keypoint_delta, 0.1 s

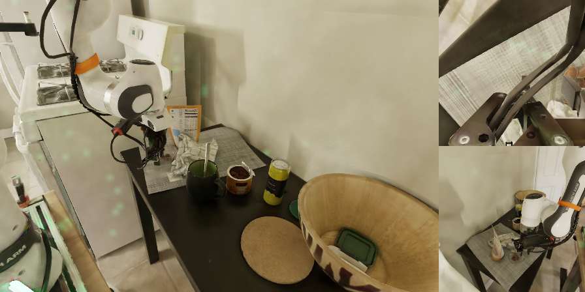R -196 481 659, 1 100 9, 9 -9 99, 42. Camera 519, 3 53 85, 100 -5 0

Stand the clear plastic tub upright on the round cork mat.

R502506506501500509501499500
